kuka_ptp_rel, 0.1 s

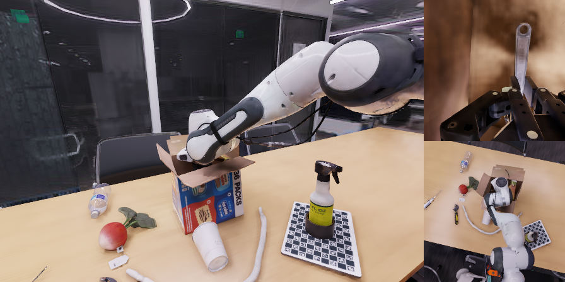R joints 3 53 17 -77 -20 130 -71, 721 197 62, 5 -3 -100, -99 -10 -5, 14. Camera 70 440 512, 88 -38 -30, -40 -92 -2

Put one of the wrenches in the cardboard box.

PTP_REL {A1 0.07, A2 0.24, A3 -0.14, A4 -0.06, A5 -0.12, A6 0.36, A7 0.03}
GRIP(0.0)
